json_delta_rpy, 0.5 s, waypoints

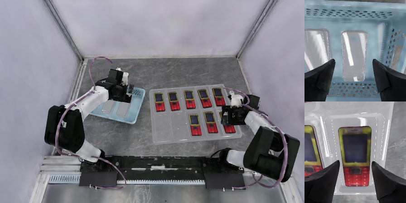R 234 -385 27, 45 2 -89, 3 -100 -1, 64. L 346 214 87, 49 -10 -87, -21 -98 0, 80. Camera -111 18 857, 50 3 -87, 1 -100 -3

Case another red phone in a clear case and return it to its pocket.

{"right": {"position": {"x": 9.5, "y": -0.8, "z": 2.1}, "rotation": {"roll": 0.0, "pitch": -2.6, "yaw": 1.1}}, "left": {"position": {"x": -5.1, "y": -0.7, "z": -29.6}, "rotation": {"roll": 0.3, "pitch": 0.6, "yaw": 0.4}, "grip": 0.90}}
